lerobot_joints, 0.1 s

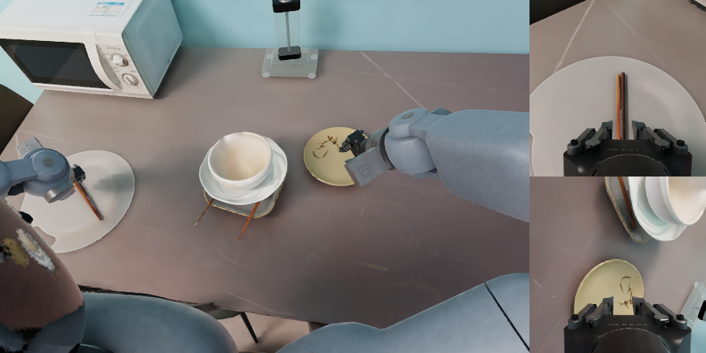R joints -95 -37 36 111 11 4 -12, 510 -279 159, 51 29 -81, 63 51 58, 25. L joints 131 27 -70 -107 -146 -17 -59, 493 446 55, 40 40 -82, 71 -71 0, 27. Camera 9 -211 858, 53 13 -84, 7 -99 -11
{"right_j1.pos": -94.6, "right_j2.pos": -36.5, "right_j3.pos": 36.2, "right_j4.pos": 111.5, "right_j5.pos": 11.2, "right_j6.pos": 4.4, "right_j7.pos": -12.0, "right_grip.pos": 24, "left_j1.pos": 131.4, "left_j2.pos": 26.6, "left_j3.pos": -70.3, "left_j4.pos": -106.7, "left_j5.pos": -146.2, "left_j6.pos": -16.6, "left_j7.pos": -58.5, "left_grip.pos": 26}

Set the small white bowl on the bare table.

{"right_j1.pos": -100.1, "right_j2.pos": -49.5, "right_j3.pos": 46.0, "right_j4.pos": 103.3, "right_j5.pos": 18.1, "right_j6.pos": 13.8, "right_j7.pos": -24.1, "right_grip.pos": 25, "left_j1.pos": 131.4, "left_j2.pos": 26.6, "left_j3.pos": -70.3, "left_j4.pos": -106.7, "left_j5.pos": -146.2, "left_j6.pos": -16.6, "left_j7.pos": -58.5, "left_grip.pos": 27}
